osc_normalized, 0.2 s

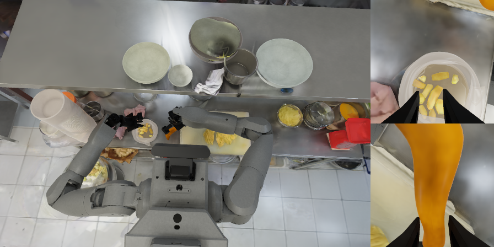R 436 37 129, 1 -3 -100, 74 67 -1, 32. L 432 267 136, 18 -60 -78, -96 -29 0, 26. Camera 24 -9 1409, 32 0 -95, 4 -100 1

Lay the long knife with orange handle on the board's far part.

[0.054, -0.108, -0.015, 0.002, 0.010, -0.133, 1.00, -0.010, -0.023, -0.013, 0.096, -0.017, -0.176, 0.39]
